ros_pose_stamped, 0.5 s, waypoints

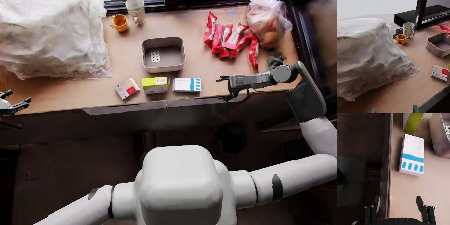R 383 -224 53, 13 67 -73, 98 1 19, 70. L 365 527 223, 70 -40 -59, -49 -87 1, 70. Camera 75 34 906, 26 -3 -97, -10 -99 0
right_pose: {position: {x: 0.3832, y: -0.2239, z: 0.0527}, orientation: {x: -0.630, y: -0.683, z: -0.314, w: 0.194}}
right_gripper: {position: 0.0695}
left_pose: {position: {x: 0.3649, y: 0.5274, z: 0.2229}, orientation: {x: 0.864, y: -0.224, z: 0.434, w: 0.121}}
left_gripper: {position: 0.0704}

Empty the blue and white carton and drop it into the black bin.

right_pose: {position: {x: 0.4254, y: -0.1569, z: 0.0792}, orientation: {x: -0.682, y: -0.599, z: -0.318, w: 0.275}}
right_gripper: {position: 0.0704}
